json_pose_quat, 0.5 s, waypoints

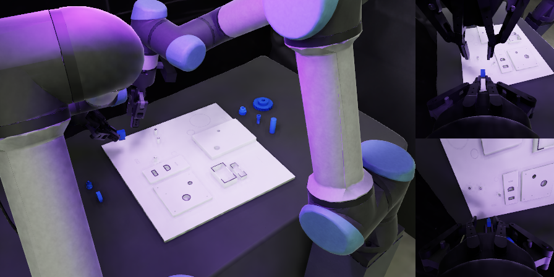R 557 -1 130, 8 22 -97, -93 36 0, 44. L 566 62 97, -20 -58 -79, -94 33 0, 11. Camera -272 427 835, 59 -48 -65, -63 -77 0
{"right": {"position": [0.557, -0.001, 0.130], "rotation": [0.099, -0.560, 0.820, 0.070], "gripper": 0.044}, "left": {"position": [0.566, 0.062, 0.097], "rotation": [0.265, 0.547, -0.771, 0.188], "gripper": 0.011}}

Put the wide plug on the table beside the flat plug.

{"right": {"position": [0.570, -0.204, 0.086], "rotation": [0.056, -0.305, 0.950, 0.036]}, "left": {"rotation": [0.259, 0.548, -0.774, 0.184], "gripper": 0.000}}
